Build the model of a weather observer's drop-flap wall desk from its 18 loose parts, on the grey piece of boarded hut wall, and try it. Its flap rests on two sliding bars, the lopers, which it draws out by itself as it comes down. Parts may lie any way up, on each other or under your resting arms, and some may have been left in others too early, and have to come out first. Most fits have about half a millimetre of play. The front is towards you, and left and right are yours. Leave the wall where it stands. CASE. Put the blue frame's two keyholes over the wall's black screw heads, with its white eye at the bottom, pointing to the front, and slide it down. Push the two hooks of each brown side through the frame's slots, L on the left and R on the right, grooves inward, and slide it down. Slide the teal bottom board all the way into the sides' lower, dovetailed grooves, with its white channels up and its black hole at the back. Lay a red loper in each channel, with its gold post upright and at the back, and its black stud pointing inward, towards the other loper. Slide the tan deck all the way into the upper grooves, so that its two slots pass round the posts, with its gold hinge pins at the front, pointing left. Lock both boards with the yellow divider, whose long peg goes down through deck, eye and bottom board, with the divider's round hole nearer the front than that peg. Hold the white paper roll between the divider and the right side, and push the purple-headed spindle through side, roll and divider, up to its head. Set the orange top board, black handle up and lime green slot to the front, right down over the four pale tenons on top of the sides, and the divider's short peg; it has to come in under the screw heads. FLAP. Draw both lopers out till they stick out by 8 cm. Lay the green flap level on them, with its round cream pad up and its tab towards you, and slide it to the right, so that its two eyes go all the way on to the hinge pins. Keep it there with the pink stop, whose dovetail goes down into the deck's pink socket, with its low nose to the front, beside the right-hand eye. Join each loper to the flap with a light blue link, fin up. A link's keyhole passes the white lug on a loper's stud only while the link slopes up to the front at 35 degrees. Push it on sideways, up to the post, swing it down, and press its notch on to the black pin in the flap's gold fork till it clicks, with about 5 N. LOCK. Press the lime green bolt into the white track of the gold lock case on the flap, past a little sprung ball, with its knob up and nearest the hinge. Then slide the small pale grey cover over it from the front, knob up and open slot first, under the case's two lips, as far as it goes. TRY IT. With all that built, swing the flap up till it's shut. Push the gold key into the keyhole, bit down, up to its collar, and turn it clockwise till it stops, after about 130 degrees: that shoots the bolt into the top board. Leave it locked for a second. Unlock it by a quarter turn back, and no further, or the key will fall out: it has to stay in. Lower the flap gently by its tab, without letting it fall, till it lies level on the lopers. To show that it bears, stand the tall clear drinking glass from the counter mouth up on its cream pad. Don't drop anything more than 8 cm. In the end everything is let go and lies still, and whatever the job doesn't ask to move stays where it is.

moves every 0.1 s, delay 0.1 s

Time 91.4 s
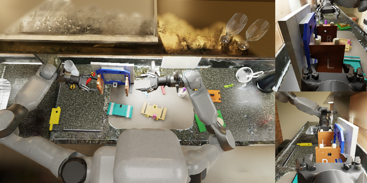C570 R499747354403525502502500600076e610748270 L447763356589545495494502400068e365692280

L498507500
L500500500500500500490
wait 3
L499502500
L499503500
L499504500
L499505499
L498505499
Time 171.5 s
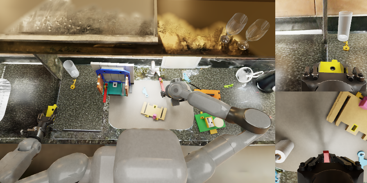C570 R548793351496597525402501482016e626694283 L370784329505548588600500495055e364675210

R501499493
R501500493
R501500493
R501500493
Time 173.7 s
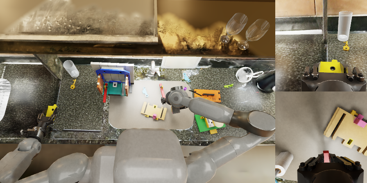C570 R548793341496597524402501482016e628688280 L370784329505548588600500495055e364675210

R489462500500503503490e503494493
R484446499501504505490e504492490
R481437495502503506490e505490487
R482435489503501505490e506491485
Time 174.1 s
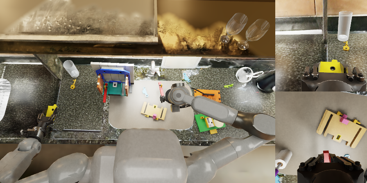C570 R543778338492597523401495487016e629685277 L370784329505548588600500495055e364675210

R485438484503499504490e505492485
R488446482502498503490e505493486
R493458485502498502490e504495489
R496474491e503497492
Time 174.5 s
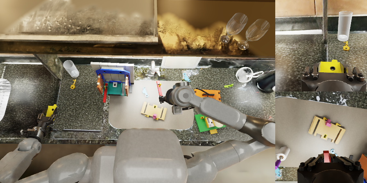C570 R537755330487596523401490487016e630682272 L370784329505548588600500495055e364675210

R499489497e502499496
R500497500
hold
hold
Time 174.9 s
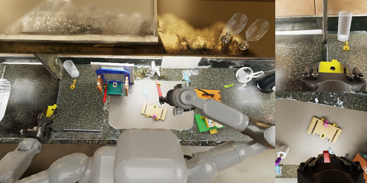C570 R537751328486596525402490486016e631681272 L370784329505548588600500495055e364675210

hold
R498499501e499499502
R489496503499500501490e495493511
R476491505e487484524
R466487508498500501490e479475535
R456485507e470467542
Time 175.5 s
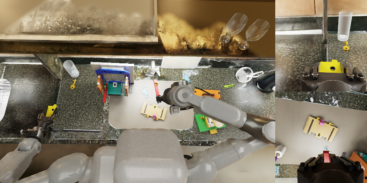C570 R530748329485596523402488487016e627677277 L370784329505548588600500495055e364675210

R450483507498500499490e460460545
R446483504498501498490e451455545
R444484503499502497490e442451540
R444487500500503495490e436449534
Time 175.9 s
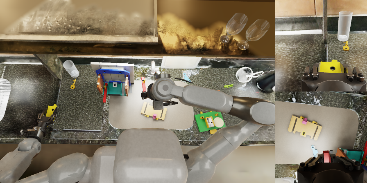C570 R511742331486597520401487491016e611662293 L370784329505548588600500495055e364675210

R447490498501503494490e430450526
R450493496502503494490e430454517
R456496496503505493490e431460510
R463499496503505493490e436466504
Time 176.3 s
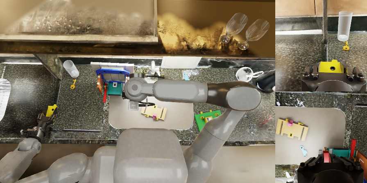C570 R490738329493598521400494499016e586644302 L370784329505548588600500495055e364675210

R470501496503503494490e446474499
R478502497504503496490e459481497
R487502499503502497490e474489497
R495501500e488495499
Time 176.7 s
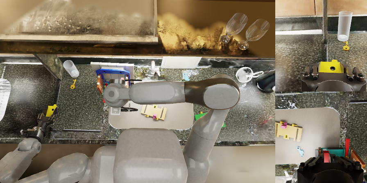C570 R480738327501597525400500505016e567634302 L370784329505548588600500495055e364675210

R498500501
hold
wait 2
R500506503
R500512504
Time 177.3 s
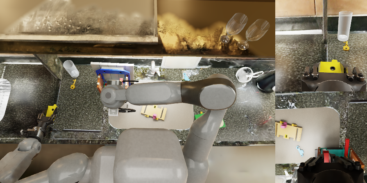C570 R479739327502597526400501505016e564634302 L370784329505548588600500495055e364675210

R500516503
R501516502
R501516502
R500516502
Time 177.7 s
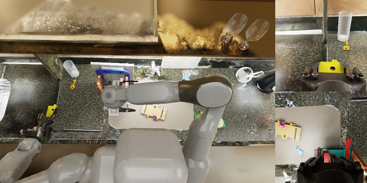C570 R479744329502597526400501506016e563635304 L370784329505548588600500495055e364675210

R500517502
R501516501
R501516501
R500516501
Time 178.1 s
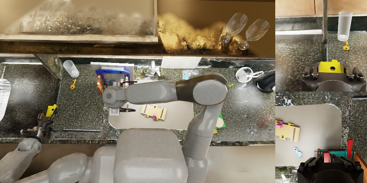C570 R479749330502597526400501506016e562638306 L370784329505548588600500495055e364675210

R500516501e501514511
R501516501e502516512
R500517500
R500516501
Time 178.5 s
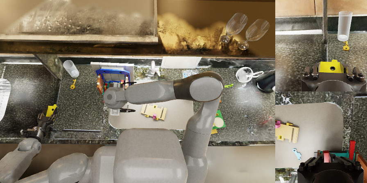C570 R479755331502597526400501505016e561642310 L370784329505548588600500495055e364675210

R500516501
R500515501e502515510
R500515501e503518511
R499515500
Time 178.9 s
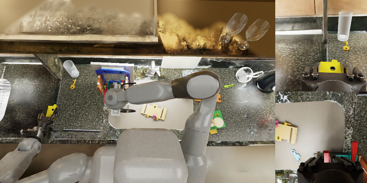C570 R479762332503596526400501505016e560647313 L370784329505548588600500495055e364675210

R500513501
R500511502
R500511502e503514507
R499510502e504515508
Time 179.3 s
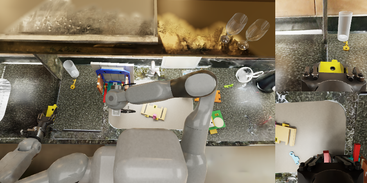C570 R479766333503597526400501505016e560650315 L370784329505548588600500495055e364675210

R499509500
R499507501
R500506502
R500507501e504511504
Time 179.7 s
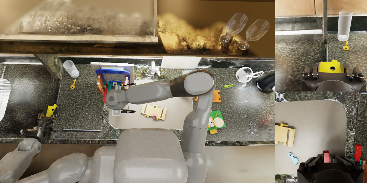C570 R479769333502597526400501505016e561654317 L370784329505548588600500495055e364675210

R500506501e504512505
R499506500
R499505501
R500505502
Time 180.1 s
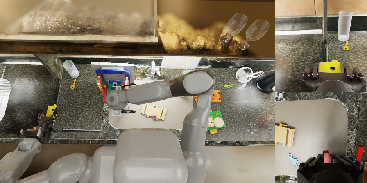C570 R479771334503597526400501505016e561657319 L370784329505548588600500495055e364675210

R500505502
R500504501
R499505500e504509503
R499506500e504511504
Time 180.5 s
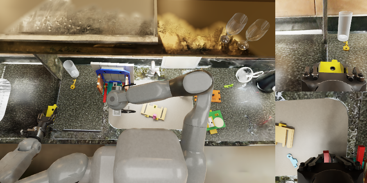C570 R479772334503597526400501505016e561659319 L370784329505548588600500495055e364675210

R499506499
R500505500
R500504501
R500503501
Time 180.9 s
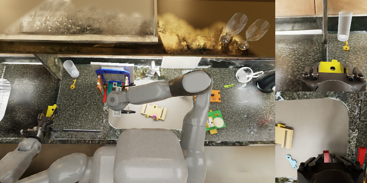C570 R479774334503597526400501505016e561661320 L370784329505548588600500495055e364675210

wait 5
R500502501
R500503501502500501490
R500504501503500501490
R501505499502500500490
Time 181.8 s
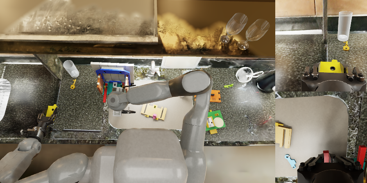C570 R479776335501596528400500506016e561662320 L370784329505548588600500495055e364675210

R500504499
R499504497e500509503
R499503497e501510503
R500503496
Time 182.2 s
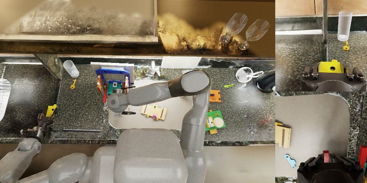C570 R479777336502596529400500506016e561664321 L370784329505548588600500495055e364675210

R500502498
R500502499
R500503499
R500503499
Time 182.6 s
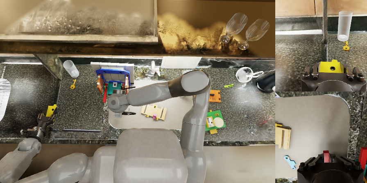C570 R479778335502596529400500506016e561665321 L370784329505548588600500495055e364675210

R500504498
R500505498
R500505498
R500504498e500508502
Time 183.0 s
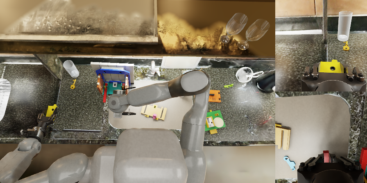C570 R479779335501596529400500506016e561666322 L370784329505548588600500495055e364675210

R500503498e501508502
R499502498
R499502498
R500502499
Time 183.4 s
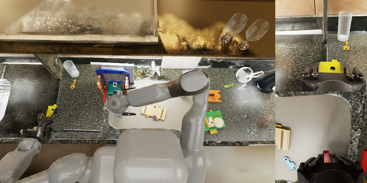C570 R479780335502596529400500506016e561668322 L370784329505548588600500495055e364675210

R500500500
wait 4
R500501499
R500501498498500499490
R500501498
R500502498
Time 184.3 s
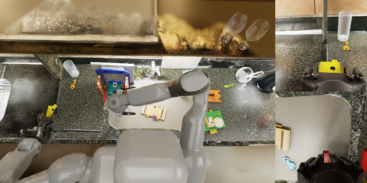C570 R479780335502596528400500506016e561668322 L370784329505548588600500495055e364675210

R501502497498500499490
R501502497
R500502497
R500502497
